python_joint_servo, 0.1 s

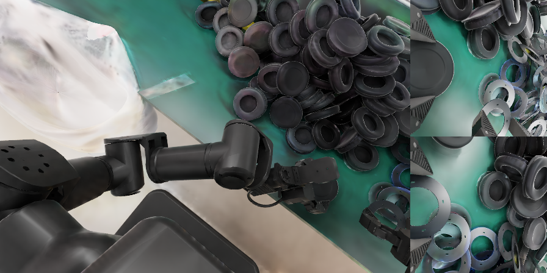R joints -1 -51 -6 -124 -64 80 -7, 440 -320 68, 46 18 -87, 42 -91 3, 94. L joints -24 8 -46 -110 43 70 27, 414 -161 44, 49 -49 -72, -69 -72 2, 82. Camera 149 25 793, 23 18 -96, 62 -78 0
right.servo_j([-0.023, -0.895, -0.098, -2.165, -1.112, 1.404, -0.119])
right.gripper.move(0.094)
left.servo_j([-0.411, 0.136, -0.799, -1.920, 0.747, 1.220, 0.466])
left.gripper.move(0.082)

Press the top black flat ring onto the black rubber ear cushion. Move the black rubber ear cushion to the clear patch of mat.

right.servo_j([-0.056, -1.064, 0.005, -2.156, -1.075, 1.328, 0.088])
right.gripper.move(0.053)
left.servo_j([-0.457, 0.145, -0.875, -1.822, 0.739, 1.133, 0.442])
left.gripper.move(0.041)
